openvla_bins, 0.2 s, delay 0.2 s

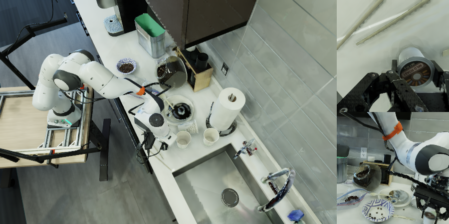R -13 187 1328, 12 44 89, -7 -89 45, 50. Camera 1307, 0 -46 -89

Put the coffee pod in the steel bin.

126 92 119 130 129 115 27
